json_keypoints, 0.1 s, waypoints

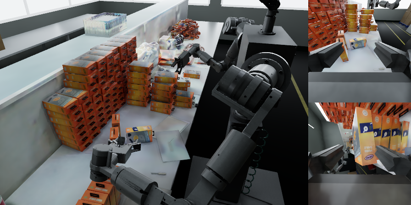R 428 -469 288, 34 89 -31, -9 -29 -95, 74. L 470 308 249, 12 -92 -37, -99 -13 0, 72. Camera 123 1049 942, 24 -82 -51, -96 -28 0
{"right": {"points": [387.1, -576.0, 324.9, 432.5, -455.7, 332.6, 423.8, -483.2, 243.4]}, "left": {"points": [455.5, 418.8, 293.8, 424.1, 302.7, 248.6, 515.1, 314.2, 248.9]}}

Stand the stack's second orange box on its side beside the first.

{"right": {"points": [373.7, -587.0, 271.7, 420.9, -473.2, 309.4, 418.0, -479.8, 215.5]}, "left": {"points": [455.9, 418.2, 294.4, 423.0, 302.4, 248.4, 516.2, 313.8, 248.9]}}
